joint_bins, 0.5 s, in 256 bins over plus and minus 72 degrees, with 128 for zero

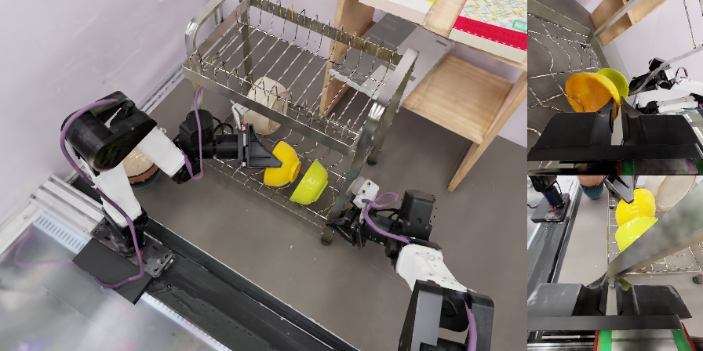R joints 18 88 39 4 -64 -42, 258 -70 107, 1 95 -30, 100 -2 -3, 13. L joints -13 94 21 69 43 -53, 310 98 136, 57 -82 -6, -42 -36 83, 9. Camera -165 -161 984, 43 27 -86, 53 -85 0

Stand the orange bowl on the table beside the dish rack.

128 128 128 128 128 128 0 123 128 130 127 122 127 0
